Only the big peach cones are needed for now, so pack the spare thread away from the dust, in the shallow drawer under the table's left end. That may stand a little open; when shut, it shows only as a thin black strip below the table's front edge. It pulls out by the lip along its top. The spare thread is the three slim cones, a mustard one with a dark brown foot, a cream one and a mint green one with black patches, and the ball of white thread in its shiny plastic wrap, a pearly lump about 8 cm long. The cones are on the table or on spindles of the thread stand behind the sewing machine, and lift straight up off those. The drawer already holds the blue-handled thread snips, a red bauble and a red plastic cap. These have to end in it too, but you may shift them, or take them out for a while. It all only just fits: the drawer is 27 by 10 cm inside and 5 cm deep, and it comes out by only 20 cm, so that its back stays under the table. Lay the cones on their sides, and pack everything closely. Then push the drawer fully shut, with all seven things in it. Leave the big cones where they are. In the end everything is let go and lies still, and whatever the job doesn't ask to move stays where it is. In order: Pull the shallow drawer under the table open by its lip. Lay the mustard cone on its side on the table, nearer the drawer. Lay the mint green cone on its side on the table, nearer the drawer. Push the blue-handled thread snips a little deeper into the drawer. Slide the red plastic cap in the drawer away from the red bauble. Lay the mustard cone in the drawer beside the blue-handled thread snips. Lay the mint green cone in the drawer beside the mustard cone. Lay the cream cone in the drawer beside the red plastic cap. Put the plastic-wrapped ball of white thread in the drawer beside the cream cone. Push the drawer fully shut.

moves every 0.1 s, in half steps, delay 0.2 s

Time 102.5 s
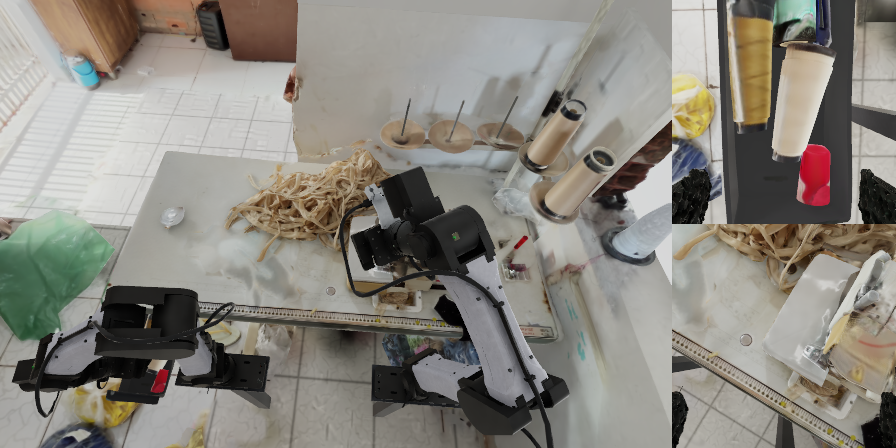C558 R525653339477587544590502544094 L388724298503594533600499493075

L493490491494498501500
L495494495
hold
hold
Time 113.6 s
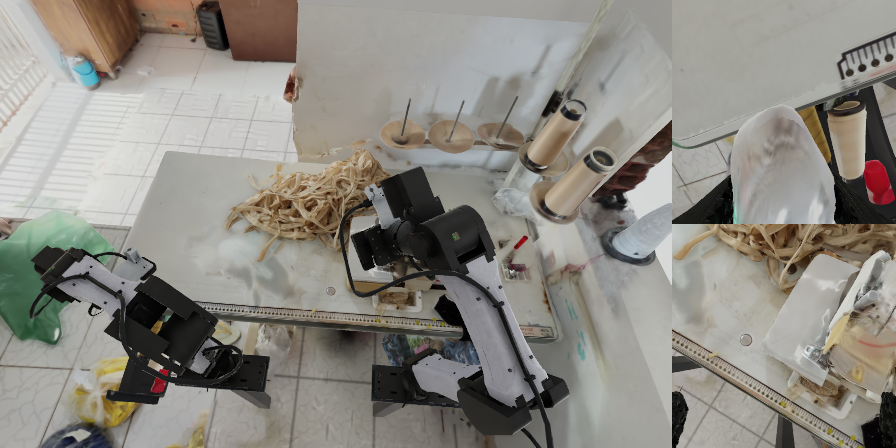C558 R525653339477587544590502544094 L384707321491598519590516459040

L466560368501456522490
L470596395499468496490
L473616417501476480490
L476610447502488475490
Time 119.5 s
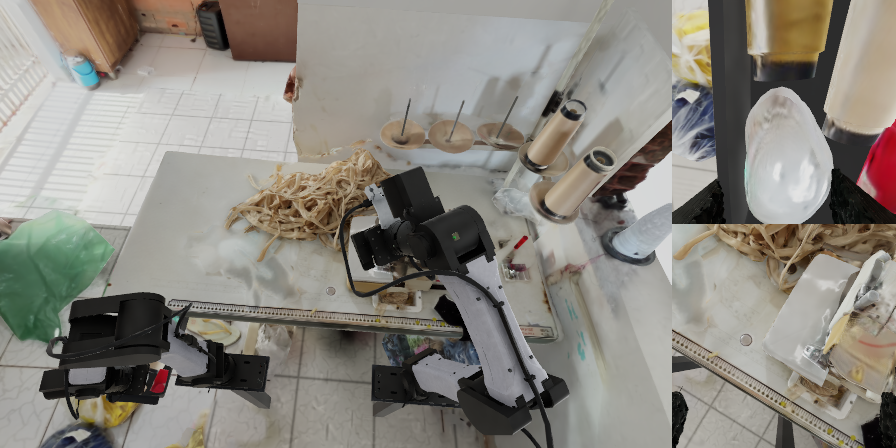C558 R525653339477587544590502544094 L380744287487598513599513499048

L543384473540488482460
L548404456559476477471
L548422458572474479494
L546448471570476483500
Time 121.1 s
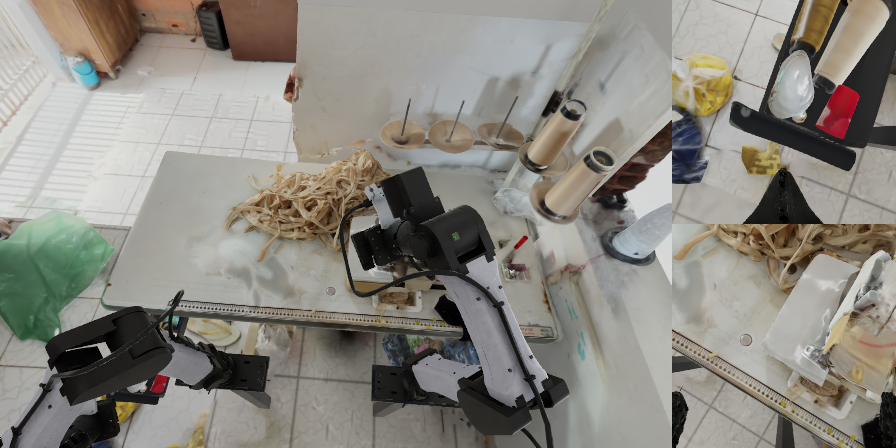C558 R525653339477587544590502544094 L383719271486586550596499528000

hold
hold
hold
L495538481490500500500
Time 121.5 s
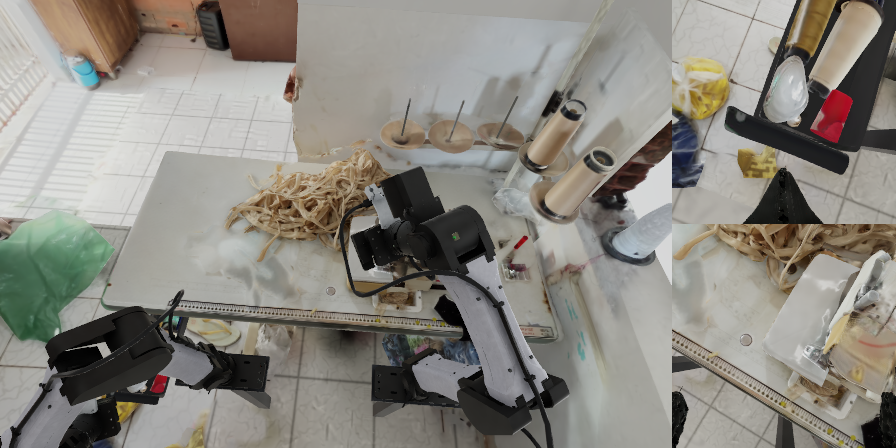C558 R525653339477587544590502544094 L384718272487585551596498528000

L489576465482500501500
L489614455478500499500
L493644455477500495500
L497638464481500495500
L494622471484500498500
L496586499488502504500
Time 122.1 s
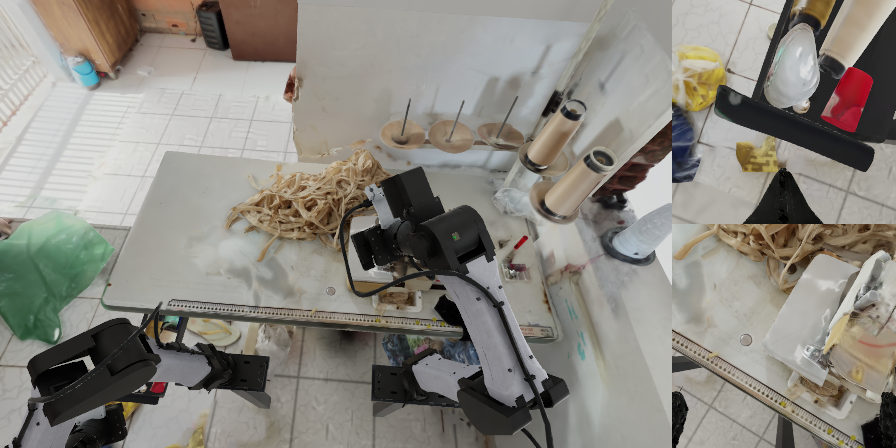C558 R525653339477587544590502544094 L383731269489587548596497527000

L500562526493502505500
L502540554492500503500
L499526573494498503500
L493514588494494503500
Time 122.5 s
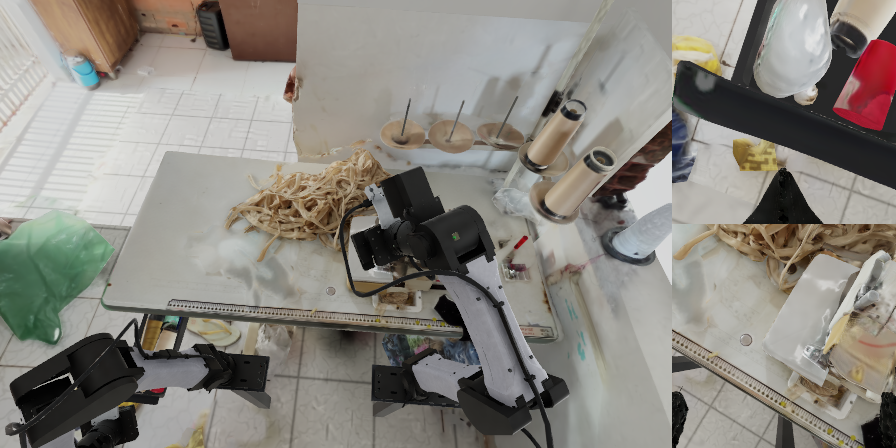C558 R525653339477587544590502544094 L385743272491588547597496525000

L495506602497490505500
L495506612499488504500
L495504616501486504500
L493504616503484504500
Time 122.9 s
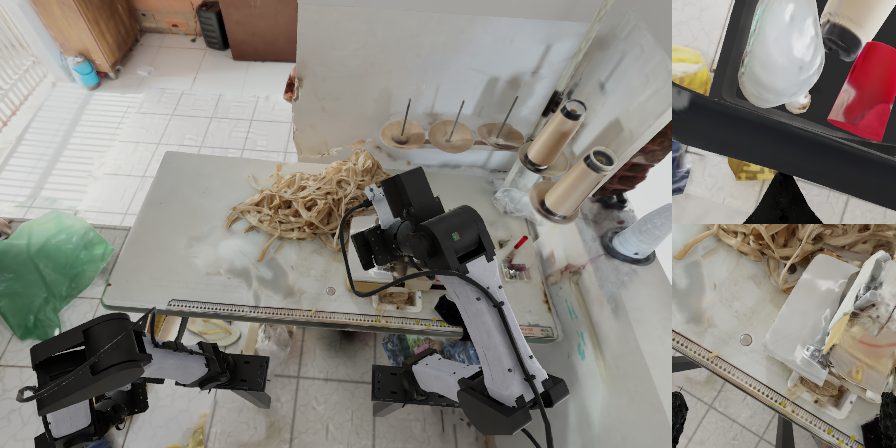C558 R525653339477587544590502544094 L385744285492589544597497522000

L493504616505482503500
L495502614505482503500
L494502610505484503500
L491502586505484505500
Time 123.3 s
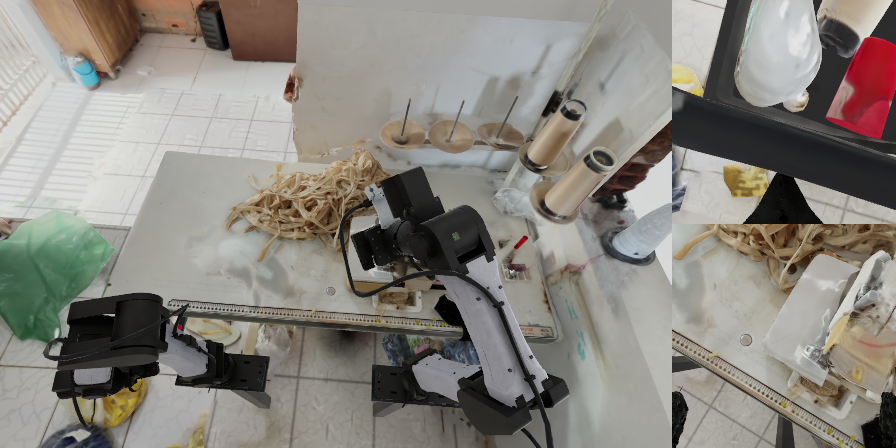C558 R525653339477587544590502544094 L387744307494590543598497521000

L487502563503484508500
L487502546501486508500
L486502543501490510500
L484500531502492512500
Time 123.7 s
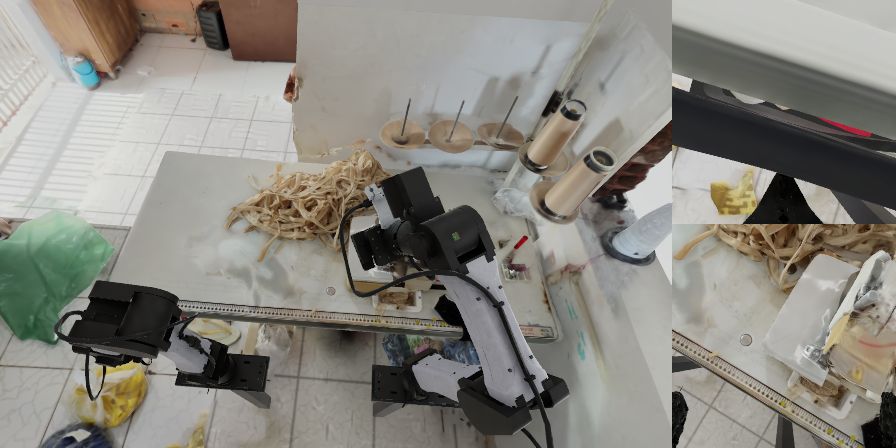C558 R525653339477587544590502544094 L389745318496590544597494522000

L482500517502492512500
L482498513504494512500
L482498513506496513500
L482498513506498513500
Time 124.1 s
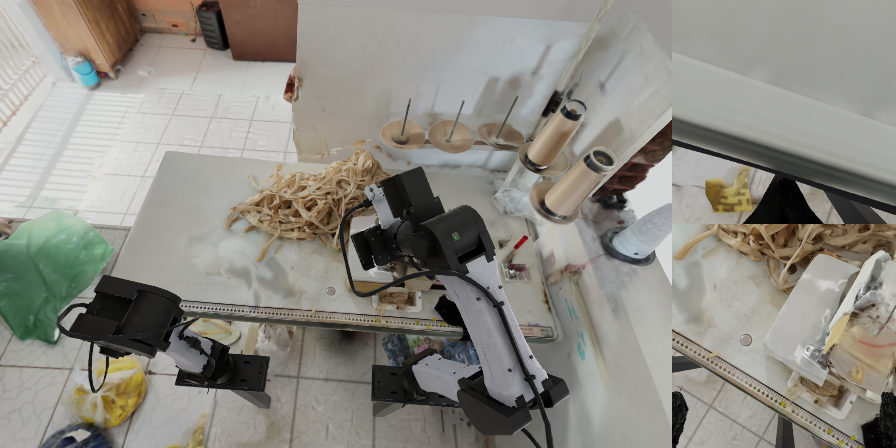C558 R525653339477587544590502544094 L390745320496591542597493524000

L482498513506498513500
L482496513506498513500
L480494513506500511500
L482492513506500511500
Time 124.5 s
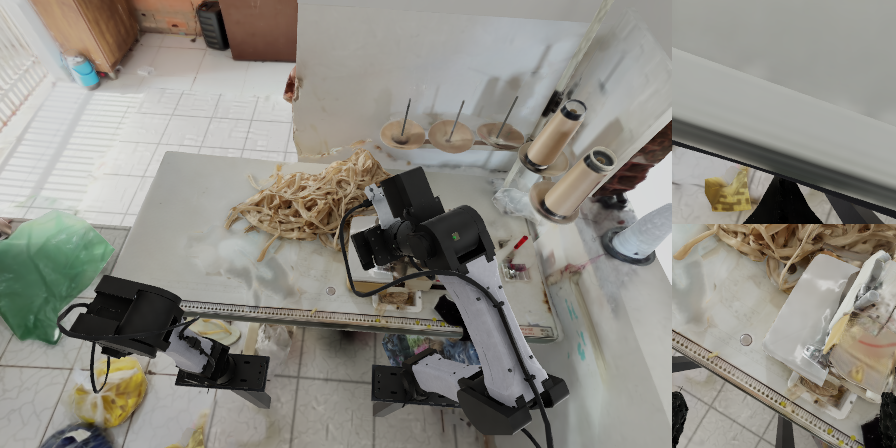C558 R525653339477587544590502544094 L390746320494591542596494526000

L482492513505502509500
L482492513505502509500
L484490513505502507500
L484490513507502507500
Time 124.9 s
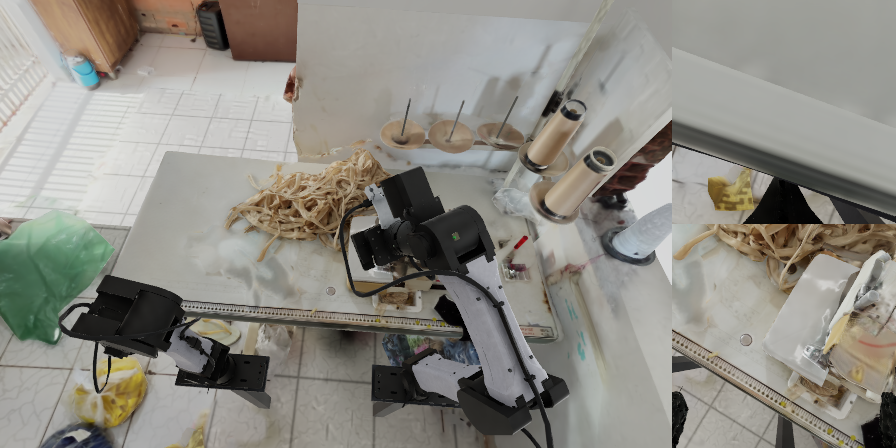C558 R525653339477587544590502544094 L390746320493591541596496526000

L484490513507502507500
L486490512507502507500
L488486490507504505500
L491482467507506505500
L497474454506510501540
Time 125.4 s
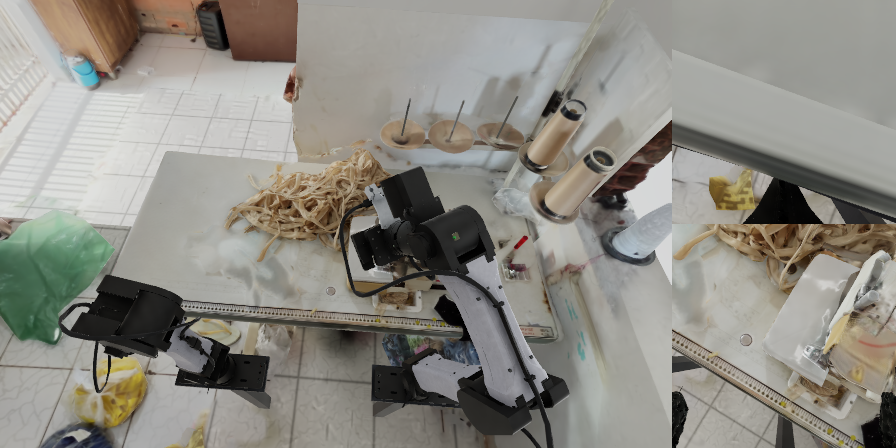C558 R525653339477587544590502544094 L390746320493591541596496526000

L507474442499512496540
L525456440492526489540
L541438437489536483540
L547414434489544481540
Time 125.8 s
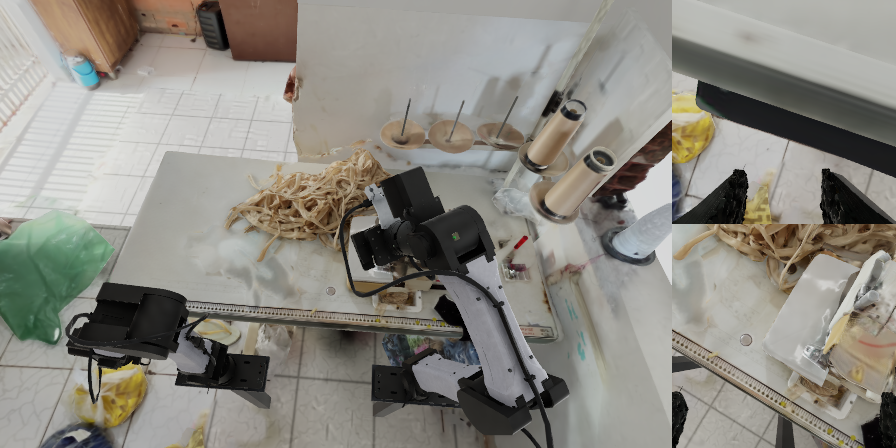C558 R525653339477587544590502544094 L384741317486586548597502524042

L555402433490548477529
L558414441490542475513
L559428447490536473505
L567460464492526471500
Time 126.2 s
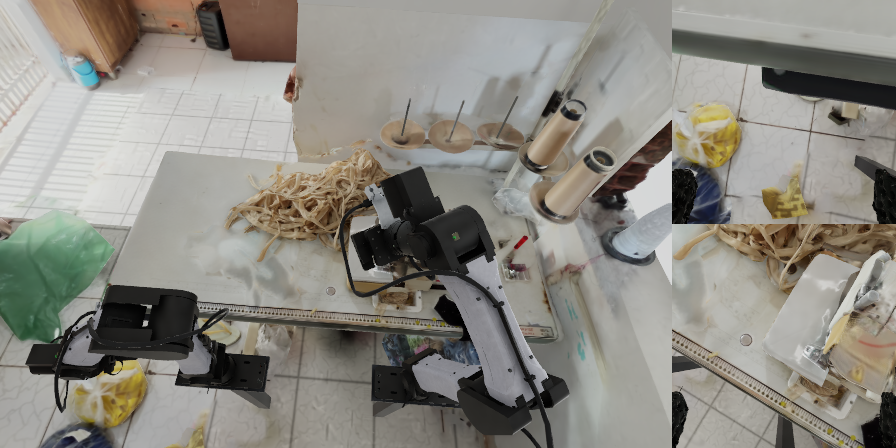C558 R525653339477587544590502544094 L378726309487586549599510507091

L569482473491516469500
L570500479491510469500
L562502481492506471500
L554502480492502473500
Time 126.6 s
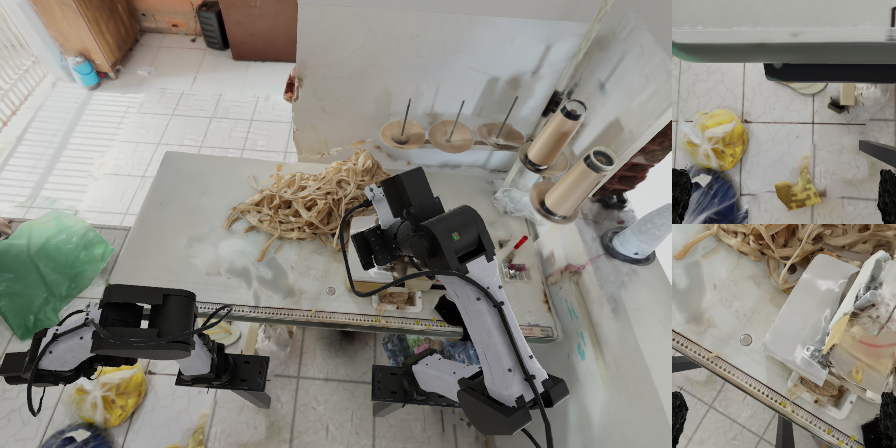C558 R525653339477587544590502544094 L379718306494587549599510495093

L549502478492502475500
L546502481492500475500
L542504486492500477500
L539504492495500479500
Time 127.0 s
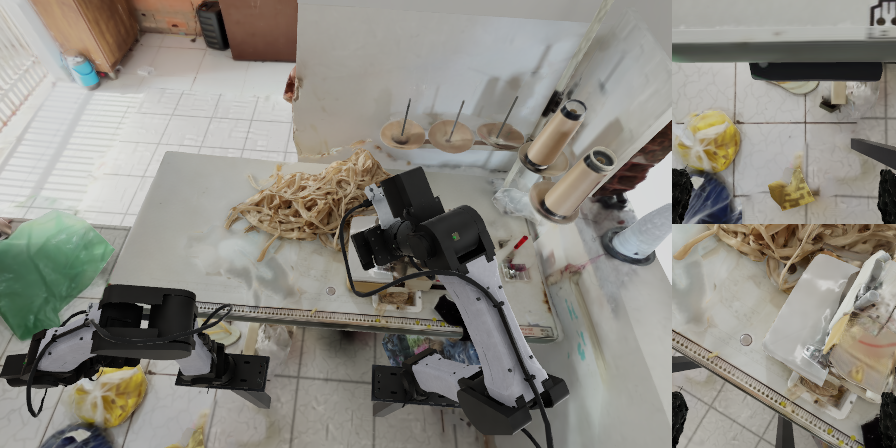C558 R525653339477587544590502544094 L381718305496587548599508494093

L534504495497500482500
L526504498500500486500
L516502502500500490500
L510502502501500494500
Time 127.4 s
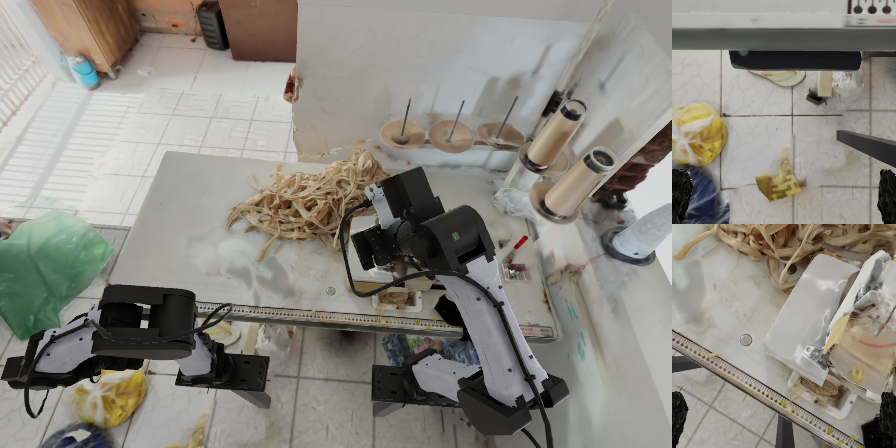C558 R525653339477587544590502544094 L384718304501589546600502494093

L504502501
hold
hold
hold
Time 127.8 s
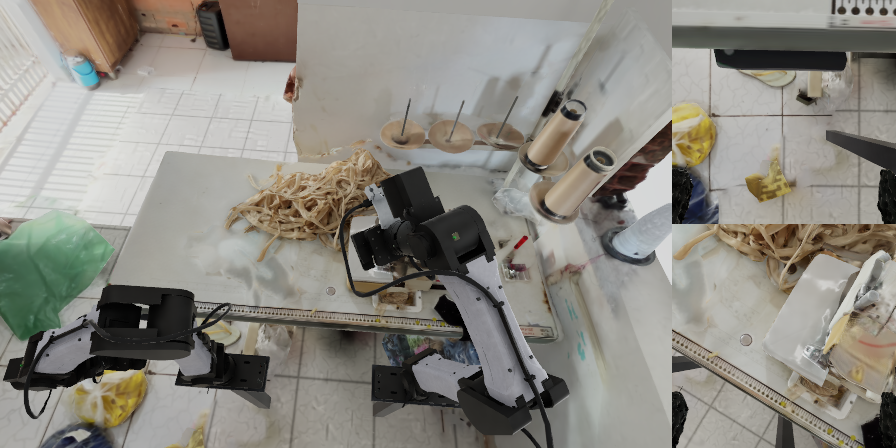C558 R525653339477587544590502544094 L386718304504589546600498494093

hold
hold
hold
hold
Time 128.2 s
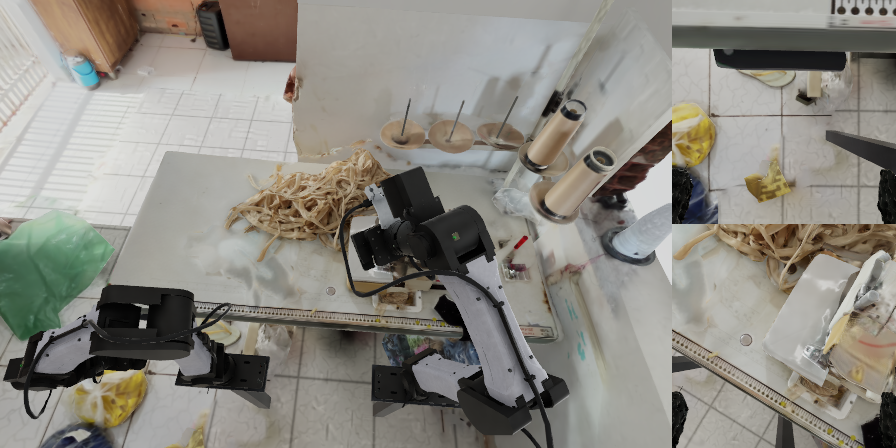C558 R525653339477587544590502544094 L386719304505589546600498494093

hold
hold
hold
hold
